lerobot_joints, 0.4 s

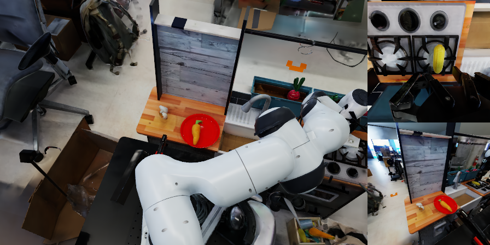R joints -53 74 21 -62 -20 140 -35, 609 -475 108, 17 1 -99, -3 100 1, 52. Camera -185 -96 1265, 50 15 -85, 29 -96 0
{"j1.pos": -52.9, "j2.pos": 74.5, "j3.pos": 20.7, "j4.pos": -62.3, "j5.pos": -20.4, "j6.pos": 140.5, "j7.pos": -35.0, "grip.pos": 60}

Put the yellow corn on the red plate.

{"j1.pos": -52.4, "j2.pos": 76.9, "j3.pos": 20.2, "j4.pos": -60.4, "j5.pos": -20.4, "j6.pos": 141.7, "j7.pos": -34.5, "grip.pos": 60}
